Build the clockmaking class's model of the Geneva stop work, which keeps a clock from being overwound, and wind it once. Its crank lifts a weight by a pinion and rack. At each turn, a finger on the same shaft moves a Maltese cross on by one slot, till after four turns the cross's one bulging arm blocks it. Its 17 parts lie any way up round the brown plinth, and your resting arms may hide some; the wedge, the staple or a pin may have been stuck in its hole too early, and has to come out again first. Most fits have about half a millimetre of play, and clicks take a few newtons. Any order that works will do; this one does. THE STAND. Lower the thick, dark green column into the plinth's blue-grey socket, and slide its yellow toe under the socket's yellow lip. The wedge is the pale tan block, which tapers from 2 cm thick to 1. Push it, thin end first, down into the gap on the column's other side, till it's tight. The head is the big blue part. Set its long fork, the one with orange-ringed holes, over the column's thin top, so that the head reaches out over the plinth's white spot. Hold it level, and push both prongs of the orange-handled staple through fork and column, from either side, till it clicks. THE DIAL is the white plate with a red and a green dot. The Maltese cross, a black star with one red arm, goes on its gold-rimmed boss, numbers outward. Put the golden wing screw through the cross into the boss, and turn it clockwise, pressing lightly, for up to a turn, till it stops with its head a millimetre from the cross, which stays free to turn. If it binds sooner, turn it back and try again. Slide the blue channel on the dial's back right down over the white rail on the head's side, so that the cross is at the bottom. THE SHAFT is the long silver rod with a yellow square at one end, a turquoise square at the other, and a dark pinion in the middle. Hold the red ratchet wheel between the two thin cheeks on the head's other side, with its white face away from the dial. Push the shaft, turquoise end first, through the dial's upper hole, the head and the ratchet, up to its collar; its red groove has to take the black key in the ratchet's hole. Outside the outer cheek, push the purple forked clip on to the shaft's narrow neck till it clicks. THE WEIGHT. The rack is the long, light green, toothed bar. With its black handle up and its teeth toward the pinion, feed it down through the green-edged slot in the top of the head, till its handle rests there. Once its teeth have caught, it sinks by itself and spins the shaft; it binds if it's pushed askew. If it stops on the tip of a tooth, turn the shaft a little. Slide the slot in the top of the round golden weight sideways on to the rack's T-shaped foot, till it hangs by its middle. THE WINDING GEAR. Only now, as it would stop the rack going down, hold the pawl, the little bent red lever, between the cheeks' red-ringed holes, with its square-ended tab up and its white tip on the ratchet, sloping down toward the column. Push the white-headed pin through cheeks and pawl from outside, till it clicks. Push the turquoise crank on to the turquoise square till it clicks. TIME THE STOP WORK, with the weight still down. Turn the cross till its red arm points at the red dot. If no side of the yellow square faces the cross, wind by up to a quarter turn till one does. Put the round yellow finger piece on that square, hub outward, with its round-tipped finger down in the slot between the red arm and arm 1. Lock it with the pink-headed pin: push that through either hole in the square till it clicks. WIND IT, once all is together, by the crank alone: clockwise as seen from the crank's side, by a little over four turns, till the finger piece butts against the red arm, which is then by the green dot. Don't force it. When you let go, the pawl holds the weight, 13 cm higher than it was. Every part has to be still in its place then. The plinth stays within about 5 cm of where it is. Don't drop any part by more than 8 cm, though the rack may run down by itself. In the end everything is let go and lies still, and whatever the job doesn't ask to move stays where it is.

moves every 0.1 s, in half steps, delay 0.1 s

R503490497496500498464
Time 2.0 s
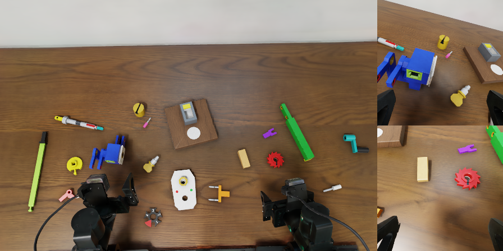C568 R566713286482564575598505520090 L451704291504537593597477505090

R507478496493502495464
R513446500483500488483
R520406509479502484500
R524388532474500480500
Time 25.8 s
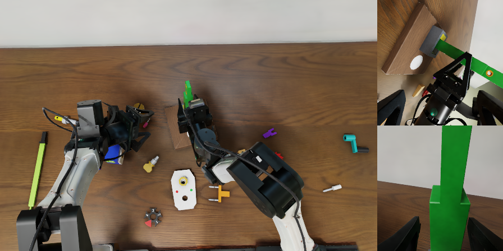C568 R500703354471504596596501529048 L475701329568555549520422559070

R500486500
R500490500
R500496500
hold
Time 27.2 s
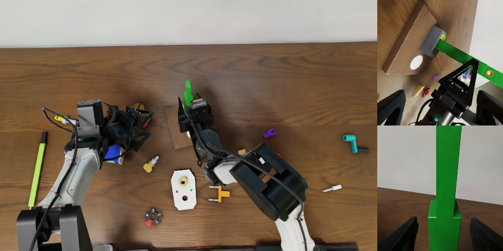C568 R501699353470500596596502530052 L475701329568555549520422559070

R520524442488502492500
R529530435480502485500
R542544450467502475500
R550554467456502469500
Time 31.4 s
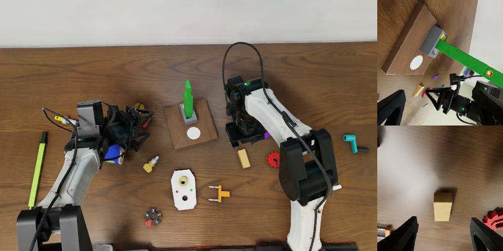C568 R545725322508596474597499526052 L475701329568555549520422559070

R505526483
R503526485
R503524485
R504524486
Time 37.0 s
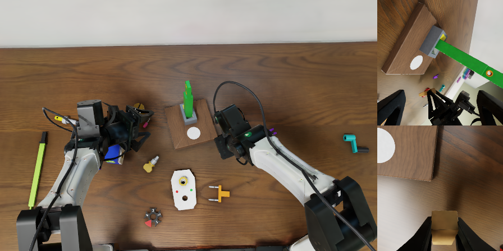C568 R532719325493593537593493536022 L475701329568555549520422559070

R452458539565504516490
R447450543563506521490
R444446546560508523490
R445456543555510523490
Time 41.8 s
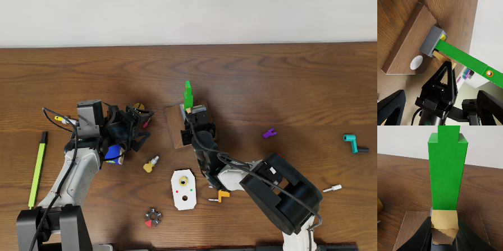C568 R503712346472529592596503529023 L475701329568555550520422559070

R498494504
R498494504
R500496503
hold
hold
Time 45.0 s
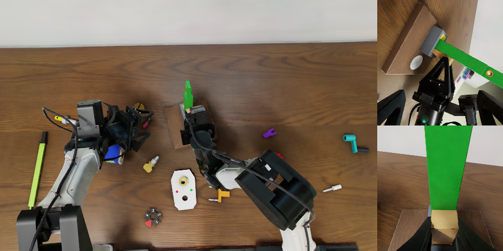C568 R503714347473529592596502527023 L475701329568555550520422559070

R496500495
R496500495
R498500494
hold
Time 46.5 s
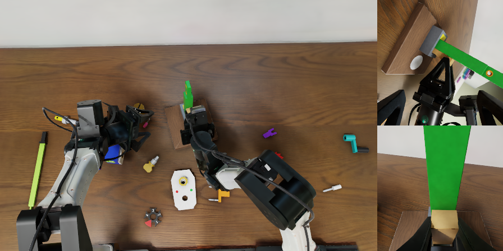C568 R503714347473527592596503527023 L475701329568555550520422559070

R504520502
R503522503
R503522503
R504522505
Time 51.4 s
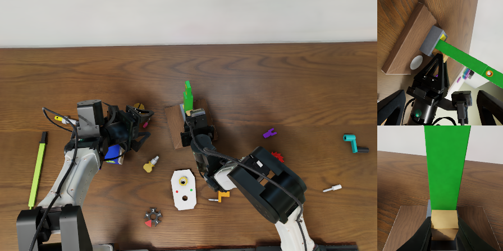C568 R503718347473527593596502527023 L475701329568555550520422559070

R498504501
R498506501
R498506501
R498506501
R498506501
R498506501
R500506503
R498506501
R498506501
R498506501
R498506501
R498506501
R500506503
R500506503497500500526
R498506501497500500526
R500502500500500500520
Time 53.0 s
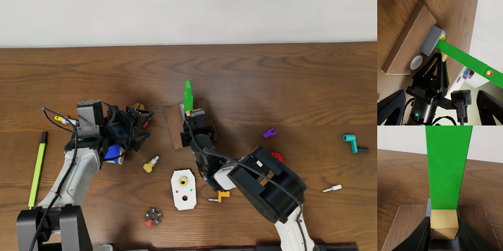C568 R503722347474530592596500527047 L475701329568555550520422559070

R495480504505500506500
R495476504505500506500
R497480503504500505500
R497480503
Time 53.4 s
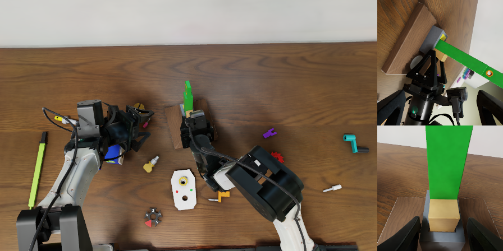C568 R503722347474530592596500527047 L475701329568555550520422559070

R497480503
R497482503
R497482503
R497484503
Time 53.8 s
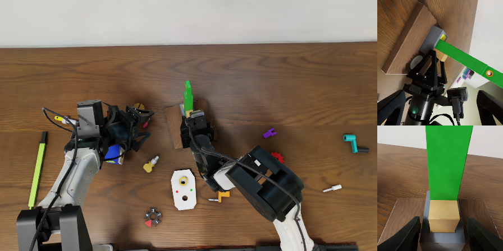C568 R503721347474530592596501527047 L475701329568555550520422559070

R497486503
R498492501
hold
hold
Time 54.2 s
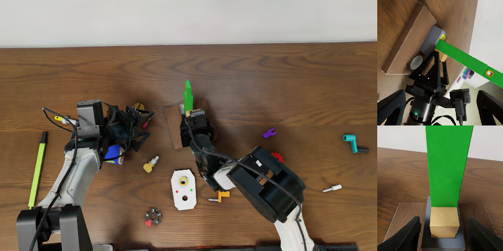C568 R503720347473528592596502527047 L475701329568555550520422559070

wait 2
R502500499
R500500497
R501498492
R499500486
R504500479
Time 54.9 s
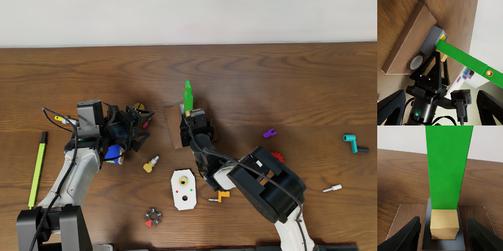C568 R502719348473527592596502527047 L475701329568555550520422559070

R510506474
R514510460
R516512453496500495500
R524508444493496488500
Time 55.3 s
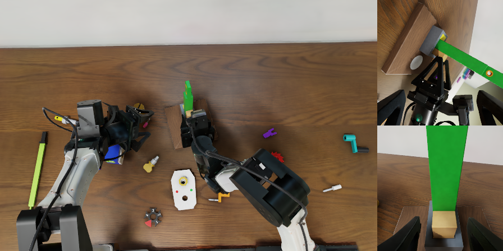C568 R503716345473526593596503528047 L475701329568555550520422559070

R532502438492496481500
R553504448484486461500
R568512460479478442500
R576520466477466434500
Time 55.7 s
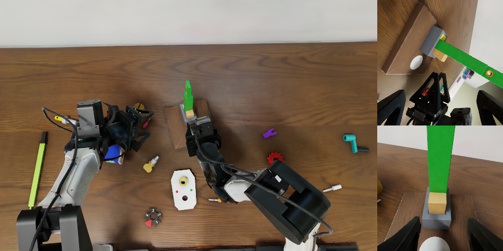C568 R509714337473535590595495531047 L475701329568555550520422559070

R578526469475458435500
R577542455471448436500
R574550442466442440500
R572554423463434448500
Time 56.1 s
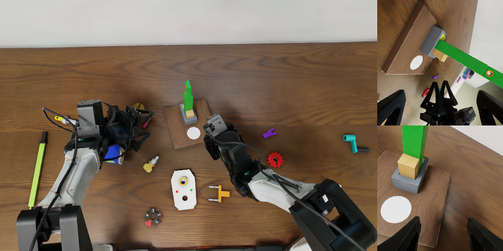C568 R524715334475557578584473547047 L475701329568555550520422559070

R569556410460428455500
R565556393459422466500
R557556381458418477500
R544554368459414495500
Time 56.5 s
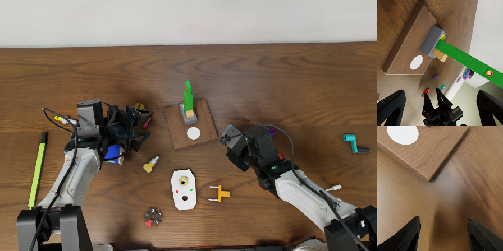C568 R541722319471582549557474578047 L475701329568555550520422559070

R531550361461412509500
R513538361468416531500
R499526366475420549500
R482510383488432567500
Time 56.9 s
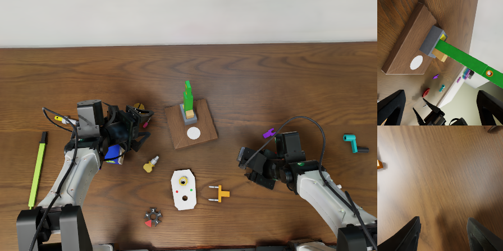C568 R549727302457588520533494594047 L475701329568555550520422559070

R468504397498442579500
R448500421510460582500
R436498441517474581500
R436496457514484561500
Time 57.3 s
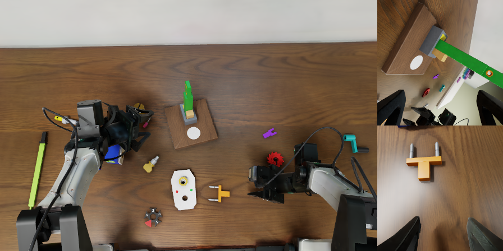C568 R548729290428570504510504599047 L475701329568555550520422559070

R447494463504490543500
R463492468496494527500
R474498465490496519500
R482502468489496514500
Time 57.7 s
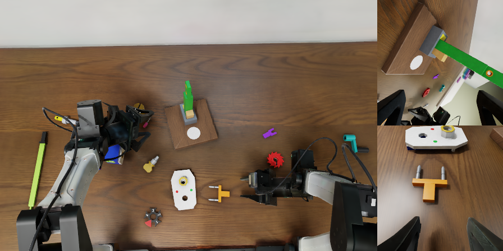C568 R542728289417556507505496600047 L475701329568555550520422559070

R485504469486498511500
R486506467486496511500
R487506469488496510500
R490504475491498508500
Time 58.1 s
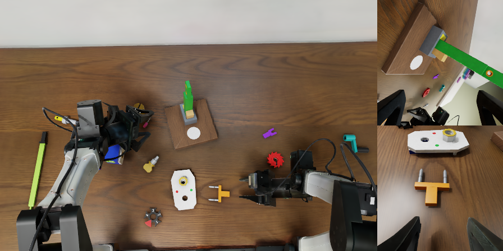C568 R541728288416553505505498600047 L475701329568555550520422559070

R492500484494498505500
R495500491
R499500496
hold
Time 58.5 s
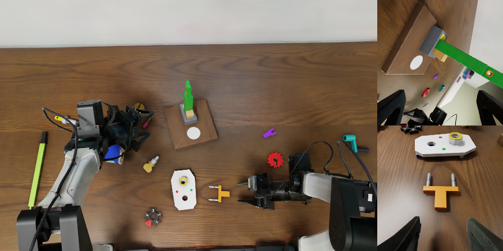C568 R540729286414551503504502600047 L475701329568555550520422559070

hold
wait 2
R497504500
R493506501
R489508499
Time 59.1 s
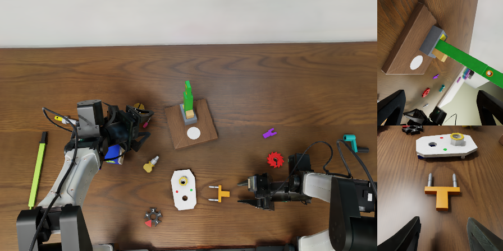C568 R540729285414551502504501600047 L475701329568555550520422559070

R487508497
R486508496493504501500
R486508496493504501500
R487508497492504499500
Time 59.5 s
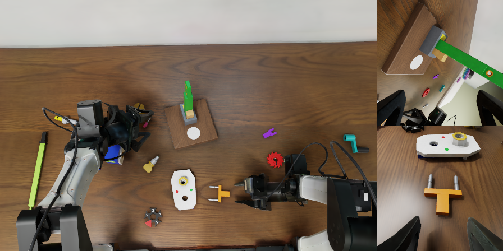C568 R538730285414551503502499600047 L475701329568555550520422559070

R487508497490504500500
R487508500492504499500
R487510497492504499500
R487510497492504499500
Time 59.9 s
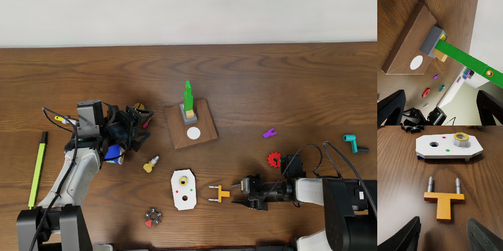C568 R535731285414551502502499600047 L475701329568555550520422559070

R489510499492504499500
R489510499492504499500
R489510499492506499500
R489512499492506499500
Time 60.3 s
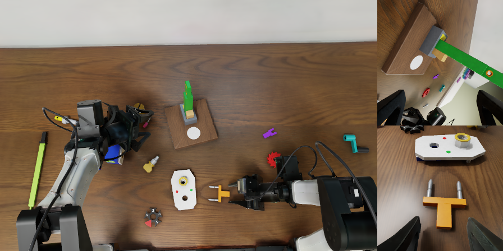C568 R533732285414550502502498600047 L475701329568555550520422559070

R489512499490506498500
R489512499490504498500
R490512500492504496500
R496512501492506496500
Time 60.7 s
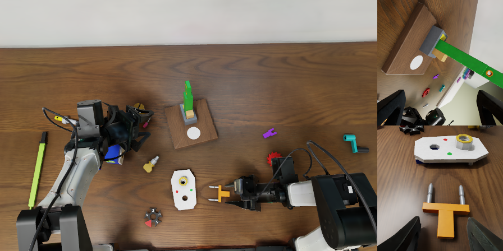C568 R531733285413549502502500600047 L475701329568555550520422559070

R500510500493506495500
R501508502493506495500
R503506503496504495500
R502506506499504496500
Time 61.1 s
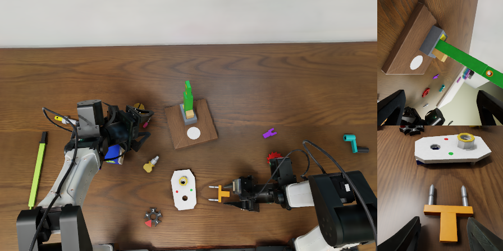C568 R530734284413550501502502600047 L475701329568555550520422559070

R504506505
R503504503
R501504502
hold
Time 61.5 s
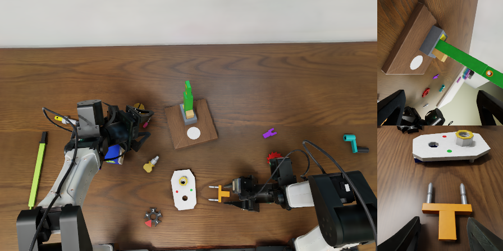C568 R530734285414551502504502600047 L475701329568555550520422559070

hold
hold
hold
R501500502
R500500503
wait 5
R500500503502500499460
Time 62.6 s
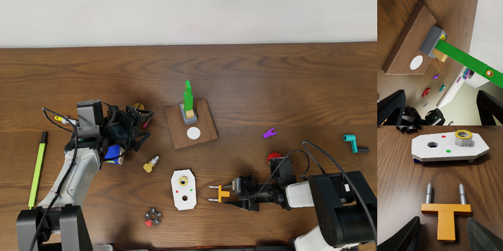C568 R530734285414551502504502600047 L475701329568555550520422559070

R500500503502500499460
R501500502500500500475
R501500502500500500486
R501498502500500500486
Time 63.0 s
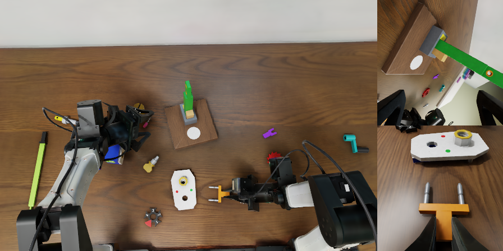C568 R530734285414551502504502600015 L475701329568555550520422559070

R500498503502500499486
hold
hold
hold
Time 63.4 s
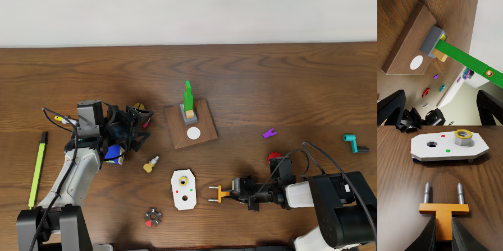C568 R530734285414551502504502600015 L475701329568555550520422559070

hold
R503498503 L500506500494496502512
R504496505501502502490 L500512500488492505512
R504492505 L494528499472482513506
R503488503 L494538499461476522500
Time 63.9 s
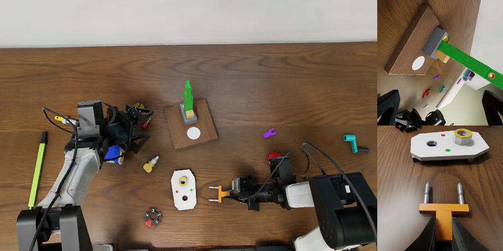C568 R530734285415552502504502600015 L474703328566558548519425563081

R500478503 L488542502454470532500
R498470504 L480546501453464541500
R497458505505500506490 L468544493455460550500
R496450508505500506490 L460540486456460557500
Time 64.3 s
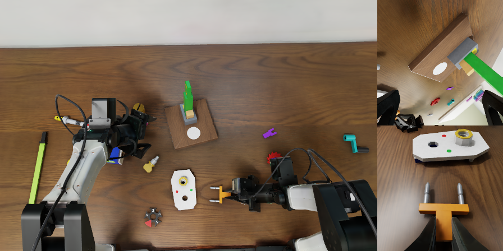C568 R531732284416554502505503600015 L475711324548581534521452585081

R500426538503508510490 L448528481460460561500
R506404570503516516490 L442520480466460566500
R515386601502526522490 L433508478473464571500
R522378612500532528490 L429498476477466576500
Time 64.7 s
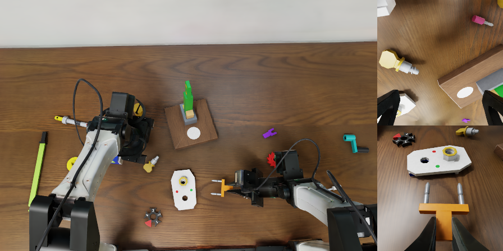C568 R532722290416553507510503599015 L470714318521596519518477596081

R532374608495534532490 L421482476483470581500
R538372600492532535490 L420470481489474584500
R546368594491530536490 L419460489497480585500
R552366589492528538490 L419456496503484583500
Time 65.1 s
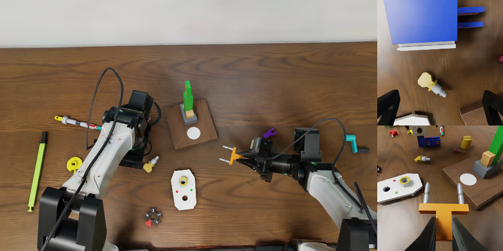C568 R538705310414545525530504595015 L462713311483598504512499599081

R560364580493528539490 L427468503508488566500
R564362572493526539490 L435482509509492549500
R568358561495522538490 L454488510508494532500
R573354554495520538490 L470494504504498520500
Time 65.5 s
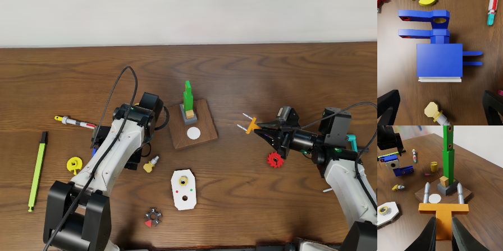C568 R551684327416531543549512586015 L453709310454589503508500600081

R575358542497516534490 L480498501501498514500
R574366530495514532490 L484502500499498511500
R554396515496506527490 L486502499499498511500
R538426505496502524490 L489502499499498508500
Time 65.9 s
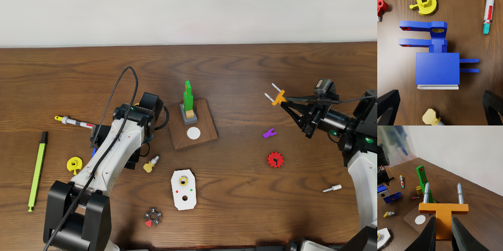C568 R563666334418522554557518580015 L451708310452588504508500600081

R517456499498498517490 L490502498501498507500
R509474495497496513490 L493502498
R503480495499494508490 L495502497
R503480495502494506490
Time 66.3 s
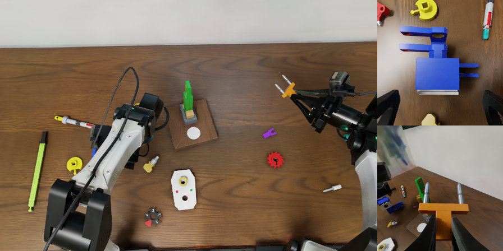C568 R566661335419518555558524578015 L450708311449586504507499600081

R503482495504494505490
R503484495504494505490
R505488496503496503490
R502492499
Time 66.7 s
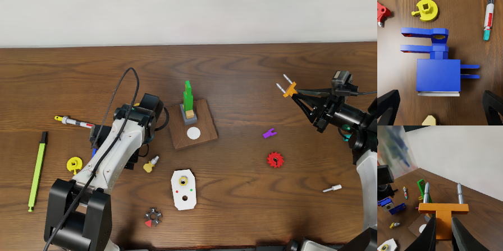C568 R566659335418516554557524579015 L450709310449586504507500600081

hold
hold
hold
R501504502
